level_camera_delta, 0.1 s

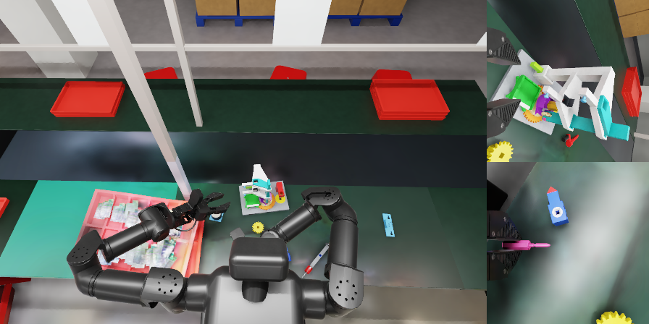R 15 1263 247, 1 100 -1, 85 0 52, 12. L -111 1146 514, 67 53 52, 62 0 -79, 45. Camera 1319, -2 85 53, 100 2 0

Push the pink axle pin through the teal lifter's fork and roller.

R499494502501500501488 L500500500500500500501
